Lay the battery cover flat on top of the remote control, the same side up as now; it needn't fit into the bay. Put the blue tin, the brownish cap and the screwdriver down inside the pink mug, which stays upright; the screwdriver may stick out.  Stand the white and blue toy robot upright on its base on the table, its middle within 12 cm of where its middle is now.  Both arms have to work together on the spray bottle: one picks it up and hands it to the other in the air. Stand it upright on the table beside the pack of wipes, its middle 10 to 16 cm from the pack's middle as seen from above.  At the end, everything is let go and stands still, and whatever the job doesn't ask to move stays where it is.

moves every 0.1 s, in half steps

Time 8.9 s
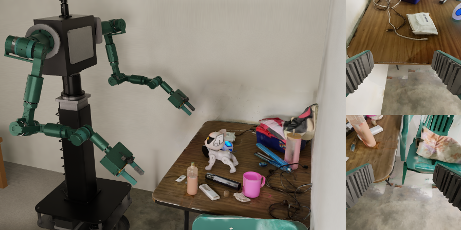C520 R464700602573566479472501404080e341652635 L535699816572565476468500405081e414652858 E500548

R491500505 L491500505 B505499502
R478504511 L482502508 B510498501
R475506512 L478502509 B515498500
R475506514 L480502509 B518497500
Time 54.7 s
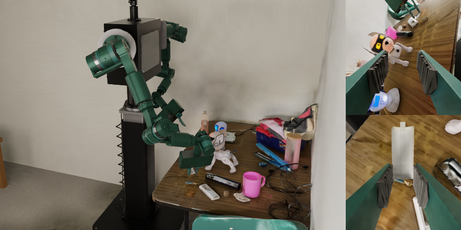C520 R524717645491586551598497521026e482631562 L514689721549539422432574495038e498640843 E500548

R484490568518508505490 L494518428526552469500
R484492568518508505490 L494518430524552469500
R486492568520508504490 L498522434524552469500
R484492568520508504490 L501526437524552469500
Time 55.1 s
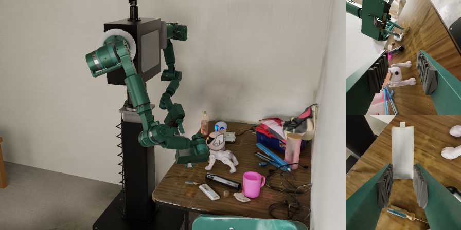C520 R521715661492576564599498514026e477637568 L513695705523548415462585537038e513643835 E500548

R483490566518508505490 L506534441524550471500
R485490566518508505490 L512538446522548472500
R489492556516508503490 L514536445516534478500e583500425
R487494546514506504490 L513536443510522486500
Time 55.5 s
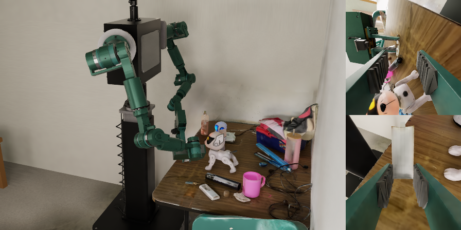C520 R518714673494568573600499509026e472641574 L515703694508557418492582557038e531644821 E500548

R491496532509504503490 L506530454504510494500
R495496525507504502490 L505520465
R497498511 L501510483
L498502494
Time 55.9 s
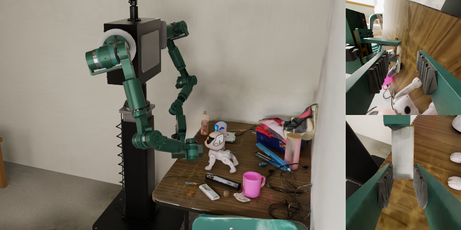C520 R517713677495565576600500507026e470643576 L515707688506558419495581558038e532645814 E500548

hold
hold
L503502489500500500489
L507506477500500500489
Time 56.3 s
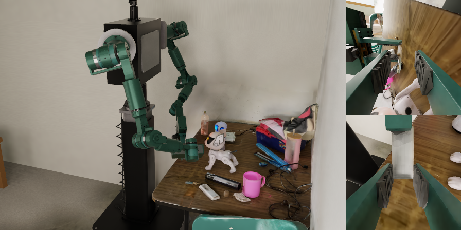C520 R517713677495565576600500507026e470643576 L515707687506558419495581558033e533645813 E500548

L505508475500500500494
L501510479
L500506487
hold
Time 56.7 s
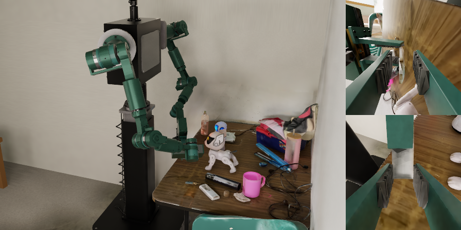C520 R517713677495565576600500507026e470643576 L516709683506558419495581558028e532646809 E500548

hold
hold
L500500500500500500473
L500500500500500500473
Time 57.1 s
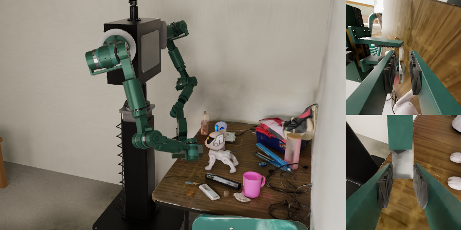C520 R517713677495565576600500507026e470643576 L516709683506558419495581558013e532646809 E500548

L500498500500500500482
L500500500501500502494
L501500502501500502495
L500500500500500500495
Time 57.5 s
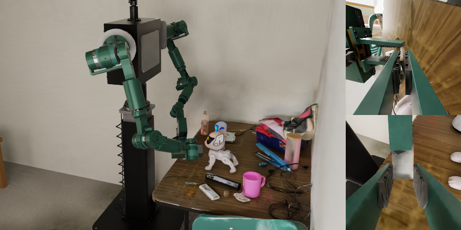C520 R517713677495565576600500506026e470643576 L516709683506558419496581558007e533646809 E500548

hold
hold
hold
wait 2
R500500500500498500537
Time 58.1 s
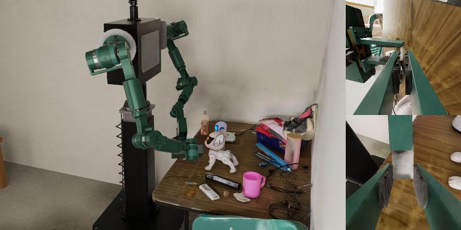C520 R517713677495565576600500507026e470643576 L516709683506558419496581558007e533646809 E500548

R501500502500498500537
R500500500500500500529
R500498500500500500517
R500500500500500500506
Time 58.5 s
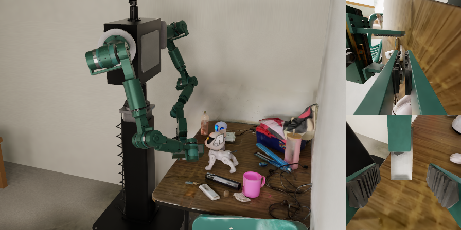C520 R517713677495564576600500507062e471643576 L516709683506558419495581558007e532646809 E500548

hold
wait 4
L500498500499492511495
L500498500498486520495
L500500500496476535495
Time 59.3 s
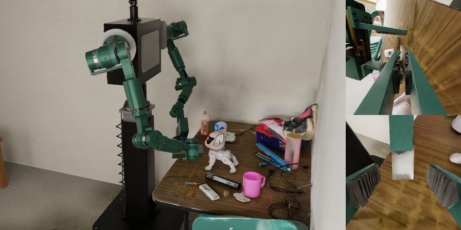C520 R517713677495564576600500507062e471643576 L516709683506558419482581556007e530646810 E500548

L500500500498468545495
L498498501497460556495
L499498498496454564495
L497498499495452569495
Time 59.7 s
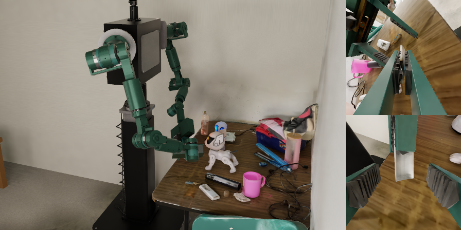C520 R517713677495564576600500507062e471643576 L517708682506558419441568544007e522648812 E500548

L498498501494452571495
L498500501495452571495
L500500500495450569495
L499498498495450569495
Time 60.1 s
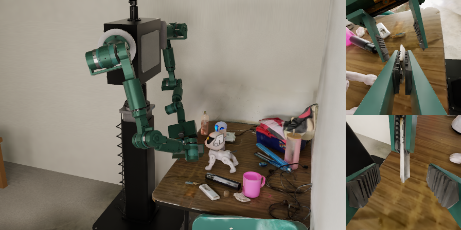C520 R517713677495564576600500507062e471643576 L517708682506558419403521508007e509650813 E500548

L498500501495452571495
L500500500495452569495
L500500500495450569495
L500500500495450571495
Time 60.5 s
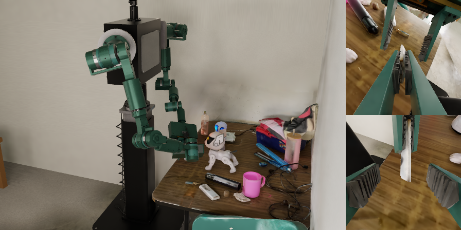C520 R517713677495564576600500507062e471643576 L518708682506558419409470472007e498650811 E500548

L500500500495452571495
L500500500495452569495
L500500500495450569495
L498502501495452569495
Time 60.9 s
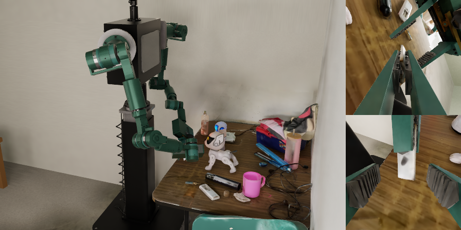C520 R517713677495564576600500507062e471643576 L518709683506558419451431447007e488650808 E500548

L498502501494452567495
L498500501495460556495
L496500501496468547495
L501500502498478532495
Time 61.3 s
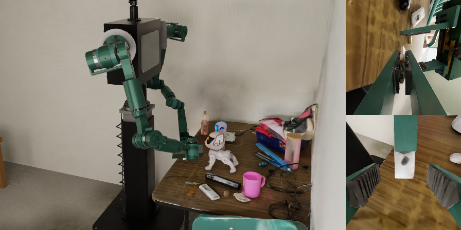C520 R517713677495564576600500507062e471643576 L518709683506558419496419442007e481648804 E500548

L500500500499486521495
L500500500499492511495
hold
Le511502507
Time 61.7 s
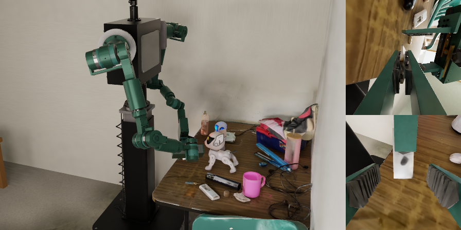C520 R517713677495564576600500507062e471643576 L518709683505558419505418442007e479648803 E500548

Le511502507
hold
hold
hold
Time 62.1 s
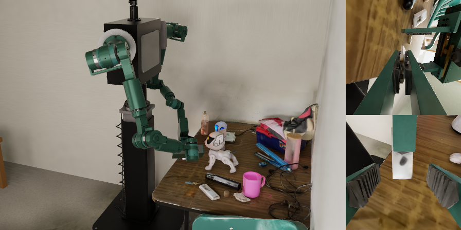C520 R517713677495564576600500507062e471643576 L517709683505558419505418443007e479648804 E500548

hold
hold
hold
hold
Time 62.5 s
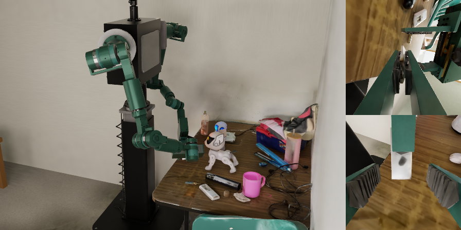C520 R517713677495564576600500507062e471643576 L517709683505558419506418443007e479648804 E500548

R499502503500500500472
R497508505500500500472
R499506504500500500480
R501500502500500500491
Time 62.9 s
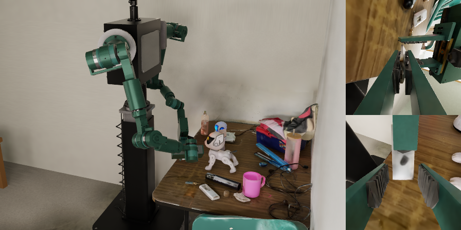C520 R517714678495564576600500507039e470643577 L517709683505558419506418443007e479648804 E500548

hold
hold
hold
hold
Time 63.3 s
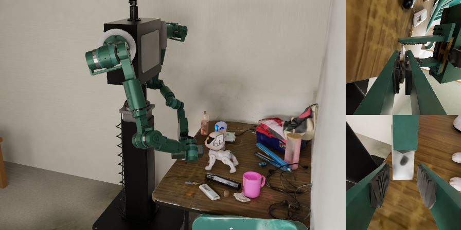C520 R517714678495564576600500507035e470643577 L517709683505558419506418443007e479648804 E500548

R500500500500500500479
R500500500500500500479
R500500500500500500487
R501500502500500500489
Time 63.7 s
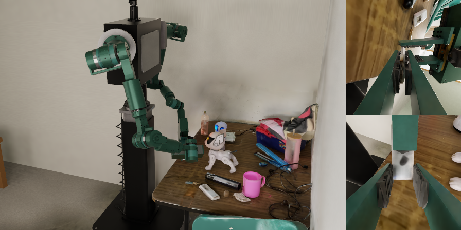C520 R517714678495564576600500507026e470643577 L517709683505558419506418443007e480648804 E500548

R500500500500500500489
R500500500500500500489
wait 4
L500500500500500500525
L500500500500500500525
L500500500500500500518
L500500500500500500507
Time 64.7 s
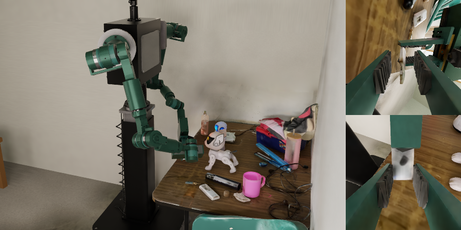C520 R517714678495564576600500507026e470643577 L517709683505558418506418443031e479648804 E500548

hold
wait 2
L497490511
L497482524
L494472542501500497500
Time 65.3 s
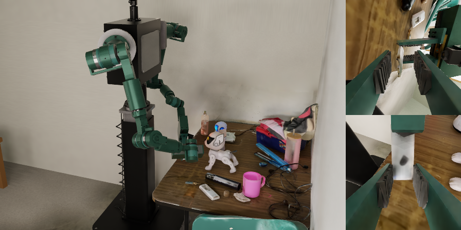C520 R517714678495564576600500507026e470643577 L517706686506557418505418443031e477647807 E500548

L492464555504500494500
R502504480 L484456568514498485500
R506510460497498499490 L476448577520496477500e411456537
R522510432484492497490 L473446584526496469500e398440535
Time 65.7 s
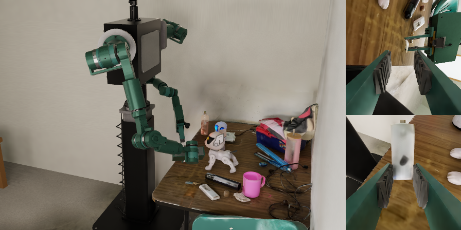C520 R518715672494566575600499509026e471642575 L515696701516565425495425434031e463639815 E500548

R539504414475486493490 L476448590530496463500
R552500406470482493490 L487458597531494460500
R549498404470482493490 L496466604531494460500
R551496404470482491490 L503474608532494462500e436420544
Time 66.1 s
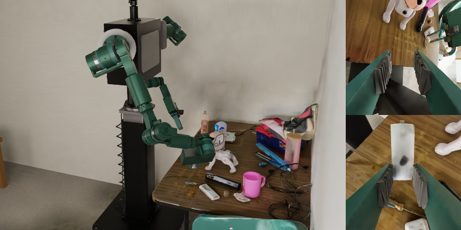C520 R528715653490580558598497521026e482634569 L513687721539572442479446419031e441621819 E500548

R551498404468482491490 L510480608532494462500e455428548
R550500406470484493490 L516482608531498460500
R550502406472484492490 L513484607532498462500
R548508407477486493490 L515484605530496463500
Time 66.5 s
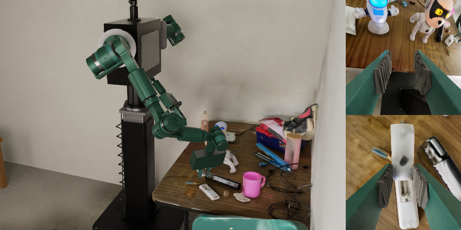C520 R538716633489591539594497533026e491627567 L517683744561568460471472408031e433607827 E500548

R547510409479488494490 L514484603530496463500e518482570
R542516415482490495490 L512484584528498468500e540508580
R540518420484492497490 L514486569522500472500
R529514440489494497490 L509490548515500481500
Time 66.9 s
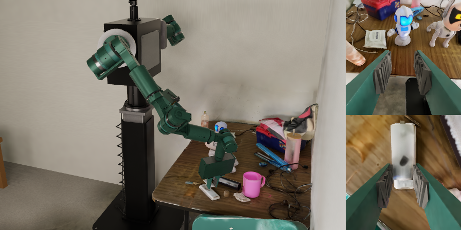C520 R545719617489596527592499540026e496623567 L519680759575560472470494405031e436605838 E500548

R521508460493496498490 L507494534509500489500
R511504482 L503498516504500494500
R503502495 L499500504
hold
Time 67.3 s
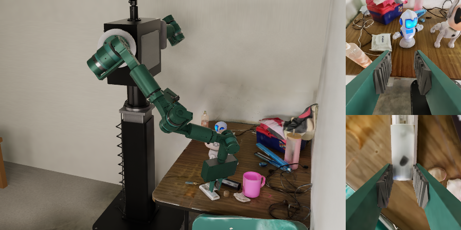C520 R548721611489597523591500541026e497622567 L520679763578557475470500405031e437605840 E500548

hold
hold
R502514506
R503530510
R502530508
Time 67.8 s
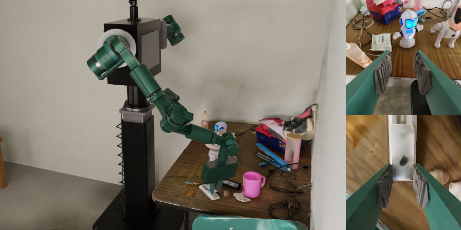C520 R548724612489597523591500541026e498622570 L520679763578557475470500405031e437605840 E500548

R501524504
R500512500
hold
hold
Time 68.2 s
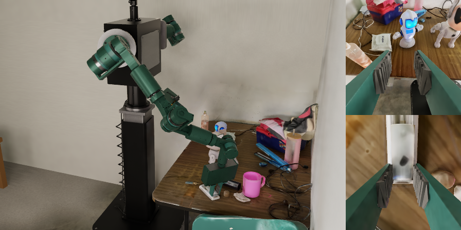C520 R548726613489597523591500541026e498623572 L520679763578557475470500405031e437605840 E500548

hold
R500500500500498500514
R500500500500498500512
R500498500500500500507
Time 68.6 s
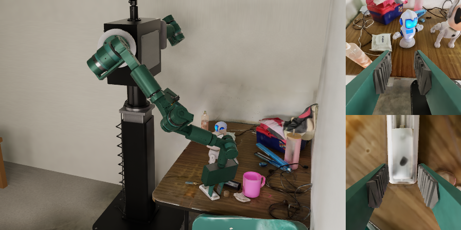C520 R548727612489597523591500542038e498623572 L520679763578557475470500405031e437605840 E500548

hold
hold
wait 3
R500480500
R500462500
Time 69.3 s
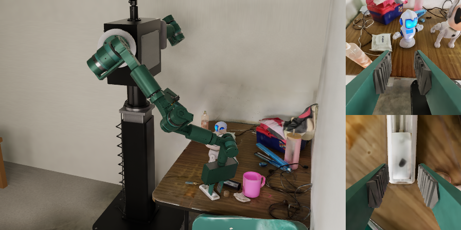C520 R548724613489597523591500542038e497623571 L520679763578557475470500405031e437605840 E500548

R504448499500510500500
R508440498500522500500
R513448494500538500500
R518458492498552501500
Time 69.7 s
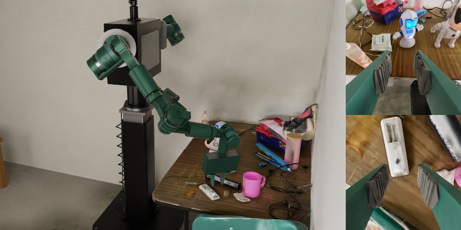C520 R551713613495597525598500521038e495621563 L520679763578557475470500405031e437605840 E500548

R521466493498560501500
R522466495499562498500
R521468493499564498500
R523468493500564500500
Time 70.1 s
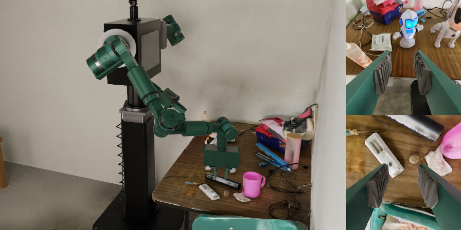C520 R555705612507597525596500473038e491622558 L520679763578557475470500405031e437605840 E500548

R523468493500564500500
R521468493498564501500
R521468493498564501500
R523468495500564500500
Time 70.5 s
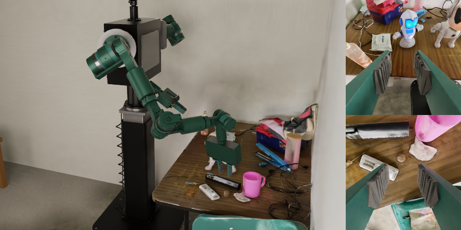C520 R560699610516597519576500435038e489623558 L520679763578557475470500405031e437605840 E500548

R522466495500564500500
R522466495497562499500
R520470496497554499500
R516476497500548500500
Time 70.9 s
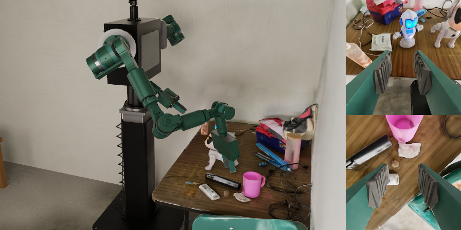C520 R564692609524597508534500406038e490626562 L520679763578557475470500405031e437605840 E500548

R512482498500534500500
R508488499500522500500
R504494501500510500500
hold
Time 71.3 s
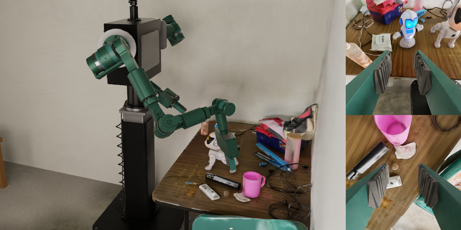C520 R566690609524597505521500402038e491626565 L520679763578557475470500405031e437605840 E500548

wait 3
B503504506
B506508511
B508512516
B510514518
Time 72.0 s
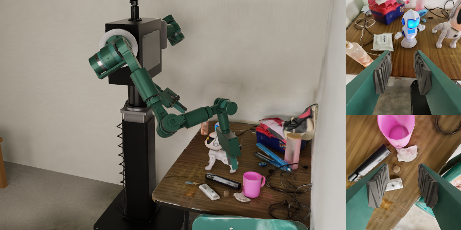C520 R569690612524597505522500403038e495626567 L521679765578557476471500404031e437605841 E500548

B510515520
B510515520
B510516520
B511516520
